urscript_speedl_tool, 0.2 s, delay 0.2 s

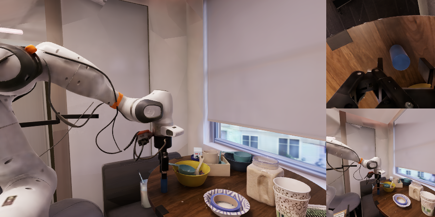R -4 312 680, -1 100 0, -12 0 99, 56. Camera 392, 0 6 100, 100 1 0

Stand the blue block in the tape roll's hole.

speedl(in_tool([0.003, 0.000, 0.004, 0.00, 0.00, 0.00]), a=5)
rq_move(89)
